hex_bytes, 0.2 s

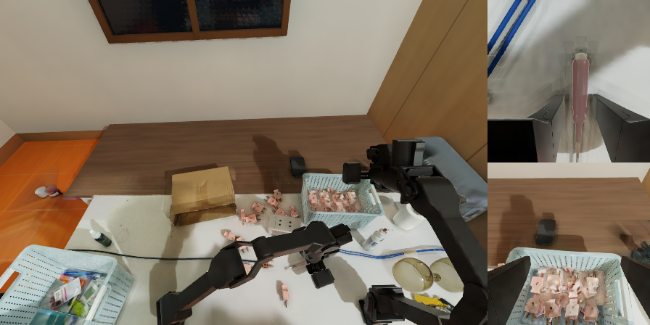R 365 530 432, -3 62 78, 100 2 2, 86. L 204 804 230, 7 100 3, 28 1 -96, 27. Camera 817, -3 75 66, 100 3 0

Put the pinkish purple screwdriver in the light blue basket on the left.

800800800800800800000800800800800800800B11
